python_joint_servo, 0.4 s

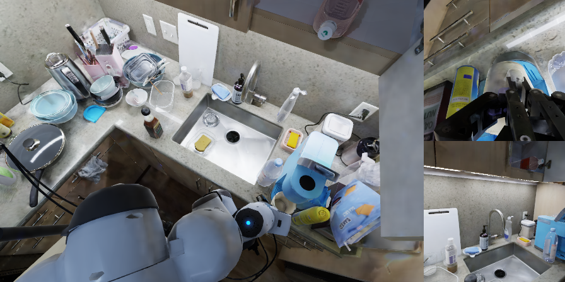R joints -39 20 7 -146 -7 195 -1, 491 -280 135, 44 -21 -87, 42 91 -1, 9. Camera 247 -162 971, 35 29 -89, 64 -77 1
arm.servo_j([-0.686, 0.341, 0.122, -2.555, -0.121, 3.396, -0.011])
arm.gripper.move(0.009)

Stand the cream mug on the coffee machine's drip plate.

arm.servo_j([-0.553, 0.443, 0.058, -2.427, -0.037, 3.373, 0.012])
arm.gripper.move(0.000)
